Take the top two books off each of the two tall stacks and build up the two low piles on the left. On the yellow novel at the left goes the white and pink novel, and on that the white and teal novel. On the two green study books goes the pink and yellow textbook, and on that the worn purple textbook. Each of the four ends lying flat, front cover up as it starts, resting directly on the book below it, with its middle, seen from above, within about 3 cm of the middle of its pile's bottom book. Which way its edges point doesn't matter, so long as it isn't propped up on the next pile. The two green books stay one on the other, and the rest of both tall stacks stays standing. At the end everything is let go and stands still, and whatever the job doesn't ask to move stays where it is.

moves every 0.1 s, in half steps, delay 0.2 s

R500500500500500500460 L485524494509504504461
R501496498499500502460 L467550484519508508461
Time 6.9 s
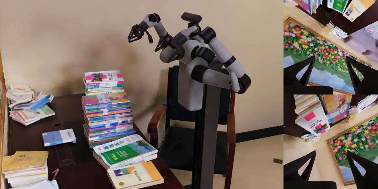C520 R485600762427564477497463407090e557629826 L525597641425561475557541429089e622629635

R500496500499500502460 L471554482517506507475
R500498500500500500460 L474548484519506508500
R502498501500500500461 L470552483521510512500e506538516
R503498500500500500477 L474552484517508507500e502534514
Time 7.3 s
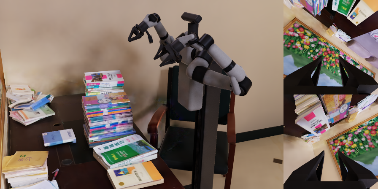C520 R485600762427564477497463407024e557629826 L519604639420558486550553431049e624633637

L475542487516506509500
L466542485518508513500
L473548486517508507500
L477548488517506507500
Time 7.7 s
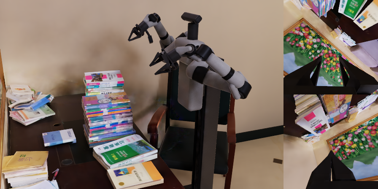C520 R485600762427564477497463407000e557629826 L513615636416554499542565437050e624638639

L472554485520506510500
L479550485518504506500
L482546487515502506500e496526509
L477556491519502508500e493530510
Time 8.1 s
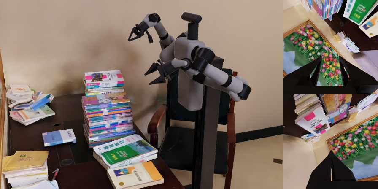C520 R485600762427564476497463407000e557629826 L508626634414550510536574443050e625641640

L484546496515502506500
L486542499513502507500
L483558500516502504500
L488554499514500501500
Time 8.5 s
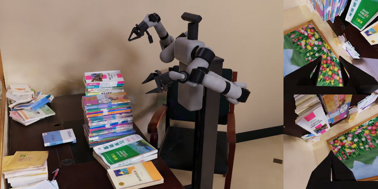C520 R485600762427564477497463407000e557629826 L504634634412544517531581450050e624645642

L492548497513496502500e497528518
L490558500515496503500e496536522
L493548503513498502500
L495544506512496501500
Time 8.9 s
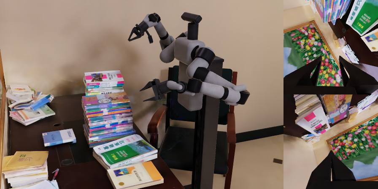C520 R485600762427564477497463407000e557629826 L502648634412542522532586461050e624648643

L494558508514494501500
L497558510513496499500e500528524
L500554510511496498500e498532530
L497558510513494499500
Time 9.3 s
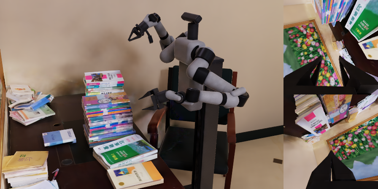C520 R485600762427564477497463407000e557629826 L501658635411541523533589469050e625652647

L499550509511494498500
L498550506513494499500
L498556506513494499500e496528529
L500558507512494497500e493532534
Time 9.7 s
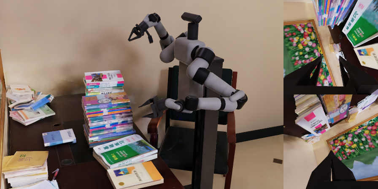C520 R485600762427564477497463407000e557629826 L500668638411539524534591477050e625656652

L499526502506494499500
L497518500503496500500
L498526503506498499500
L496528505506498499500
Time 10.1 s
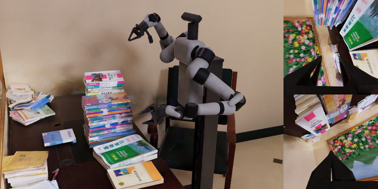C520 R485600762427564477497463407000e557629826 L501676639411540524537592483050e624660656

L498522499504496501500e490522525
L497514500e487524528
L497514500503498500500
L497516500502498497500
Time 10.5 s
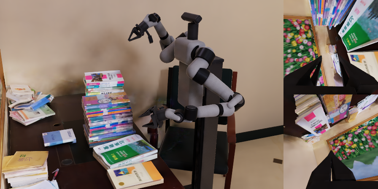C520 R485600762427564477497463407000e557629826 L501681640411538523536592488050e624662658

L499516502
L499518502504498498500e492514519
L500514500e489516522
L498508499
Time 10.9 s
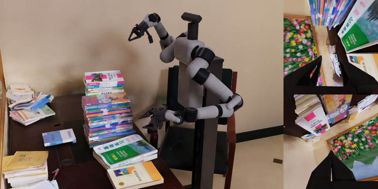C520 R485600762427564477497463407000e557629826 L501683641411539524537592490050e623664660

hold
hold
L498504499
L500504500
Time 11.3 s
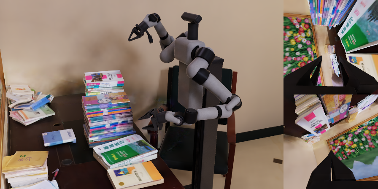C520 R485600762427564477497463407000e557629826 L501684641411538524537592491050e622665662

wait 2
R497500500e500502500
R493498503497500500500e498502499
R488494506493502500500e496504499
R481490509487504498500e494506498
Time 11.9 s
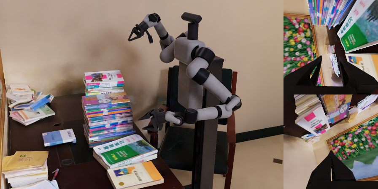C520 R485601762427565476497463407000e557629826 L501684640411539523538592491050e622665662

R473484513482506497500e491506499
R468480517477508498500e490508497
R463478518475508497500e487510498
R458478521471508496500e482510497
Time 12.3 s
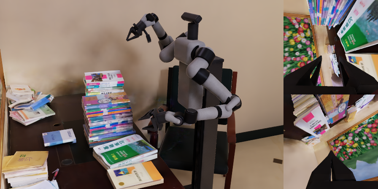C520 R481600763429565473492454412000e555630826 L501684640411539523538592491050e622665662

R452476525467508494500e481512496
R449478527465510494500e479512495
R442478525463512493500e475512494
R440480526461512492500e471512492
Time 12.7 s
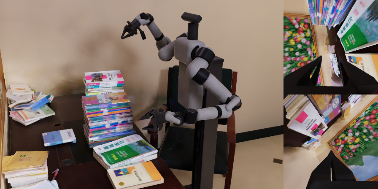C520 R472597768432563464483438423000e551631825 L501684640411539523538592491050e622665662

R434482527461512492500e469512492
R430486526460512491500e467512491
R426492523459512488500e464510489
R422496520459512488500e461510486
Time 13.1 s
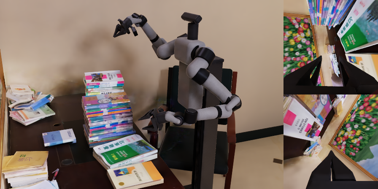C520 R459597772434559453471423443000e545634823 L501684640411539523538592491050e622665662

R419500513461512486500e459510485
R420508504460512484500e456508483
R419512496463512483500e455506480
R416520486464510482500e452504478
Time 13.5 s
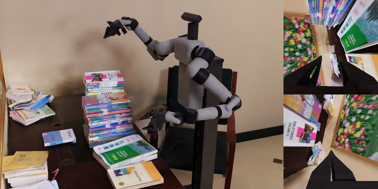C520 R443600774438554443456416468000e537635821 L501684640411539523538592491050e622665662

R417526475468510479500e451500475
R420530464471510479500e450498474
R427534450475508480500e451496472
R432540441479506478500e451492469
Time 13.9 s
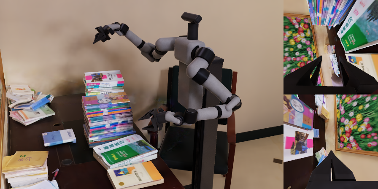C520 R427609768444552435439421489000e528636816 L501684640411539523538592491050e622665662

R438544428484506478500e450488467
R445546419488506479500e451486465
R455546408492504480500e452482463
R465548405497504480500e454478462
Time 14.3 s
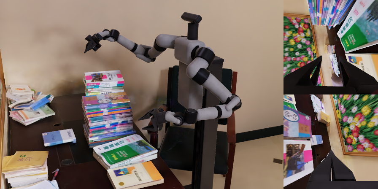C520 R416621753452555431425434500000e519634810 L501684640411539523538592491050e622665662

R474548402503504482500e456476461
R481548403509504484500e459474461
R490550404512502487500e462470460
R499550408514502491500e466470461
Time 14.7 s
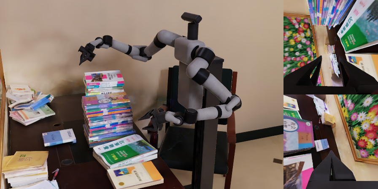C520 R412635734461564434415448499000e511630803 L501684640411539523538592491050e622665662

R508548417519502494500e470470463
R511548427522502496500e472468463
R512544435524500500500e475464462
R514542446525500503500e478464465
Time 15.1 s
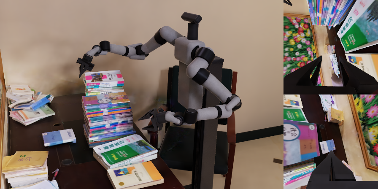C520 R415649717468576443410457493000e505624796 L501684640411539523538592491050e622665662

R514538456525502506500e482466467
R513534468527502507500e485466467
R513530475527500510500e486468468
R507524483528500513500e488468472
